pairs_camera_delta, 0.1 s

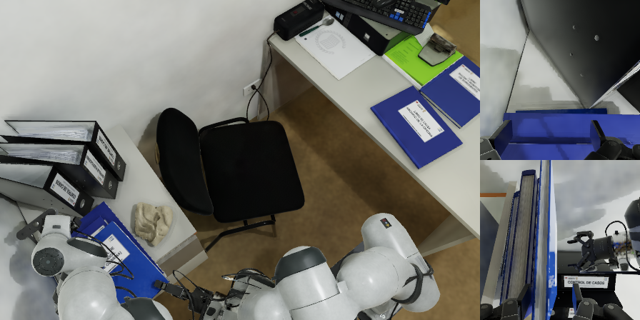R -258 399 1220, -94 -32 13, 0 -40 -92, 52. L -588 237 1244, -36 -3 93, 73 -63 27, 89. Camera 1358, 0 -39 -92

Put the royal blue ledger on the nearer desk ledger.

R: position x=-15 y=+2 z=+9 rotation rx=+1.0 ry=-0.2 rz=-1.1 grip=-1 | L: position x=+0 y=+0 z=+0
